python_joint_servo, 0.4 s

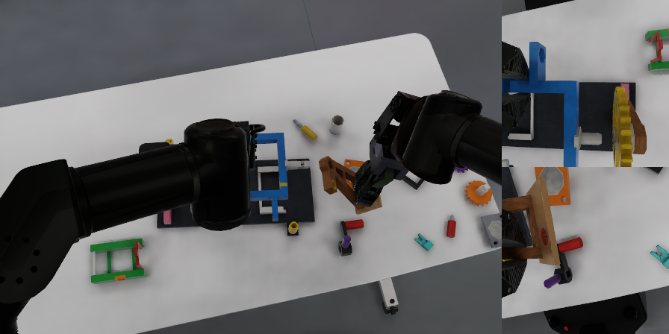R joints -109 -52 131 -88 128 -32 -61, 423 -292 124, -24 31 -92, -92 24 32, 14. L joints -111 1 -114 -84 -120 -60 45, 453 -41 187, 0 -1 -100, 99 -14 0, 14. Camera 149 -28 1099, 36 -7 -93, -18 -98 0
right.servo_j([-1.897, -0.914, 2.280, -1.540, 2.232, -0.556, -1.061])
right.gripper.move(0.014)
left.servo_j([-1.935, 0.025, -1.986, -1.469, -2.090, -1.041, 0.782])
left.gripper.move(0.014)

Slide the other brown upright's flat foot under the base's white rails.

right.servo_j([-1.778, -1.014, 2.216, -1.436, 2.177, -0.251, -1.066])
right.gripper.move(0.000)
left.servo_j([-1.838, 0.032, -1.990, -1.426, -2.184, -1.027, 0.789])
left.gripper.move(0.000)
